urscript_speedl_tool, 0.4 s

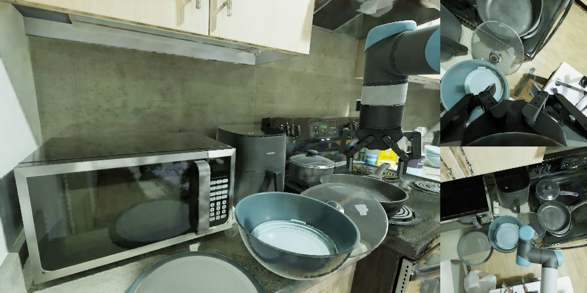R 363 146 475, 13 99 9, 85 -7 -53, 85. Camera 407, 1 21 98, 100 -3 0

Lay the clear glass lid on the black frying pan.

speedl(in_tool([0.053, -0.141, 0.151, 0.01, 0.26, 0.46]), a=5)
rq_move(0)
